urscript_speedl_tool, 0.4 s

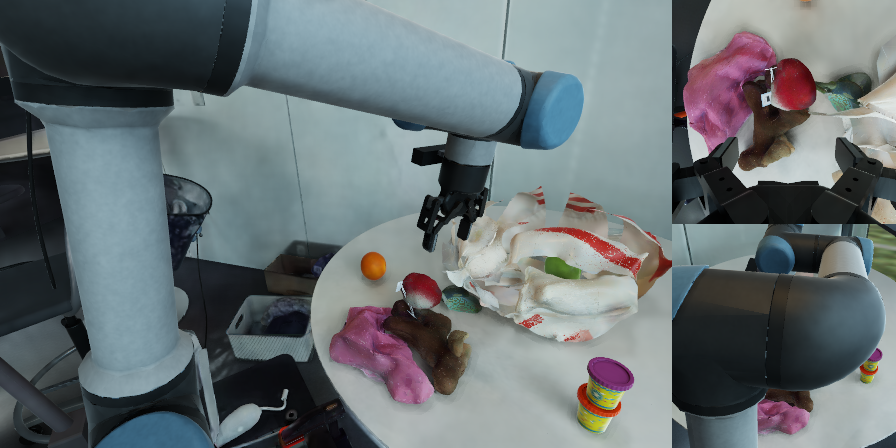R 173 334 580, -16 99 3, 82 12 55, 85. Camera 546, -4 44 90, 100 9 0

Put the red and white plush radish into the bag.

speedl(in_tool([0.081, -0.001, 0.089, -0.20, -0.17, 0.04]), a=5)
rq_move(0)
